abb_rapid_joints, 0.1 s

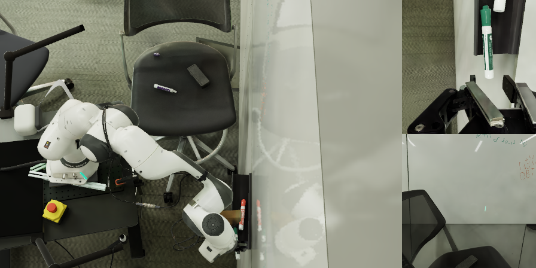R joints -32 34 -14 -87 20 131 46, 566 -499 177, 22 -4 -97, 96 -18 23, 39. Camera 395 -891 1982, 6 44 -90, 99 -14 0
MoveAbsJ [-32.0,34.2,-14.1,-86.9,19.8,130.7,45.8], vmax, fine, tool0;
g_MoveTo 39.2;

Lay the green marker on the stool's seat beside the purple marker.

MoveAbsJ [-33.4,35.5,-12.3,-87.0,21.8,133.2,41.2], vmax, fine, tool0;
g_MoveTo 38.8;
